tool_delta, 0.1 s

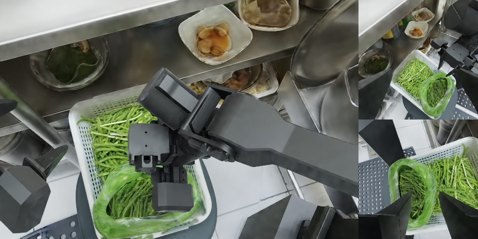R -53 583 148, -53 85 -3, -5 0 100, 34. L -175 377 135, 48 65 59, 77 1 -63, 85. Camera 718, -1 93 36, 100 1 0

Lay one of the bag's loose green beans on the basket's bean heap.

R491496554513485477488 L499500494500500500500
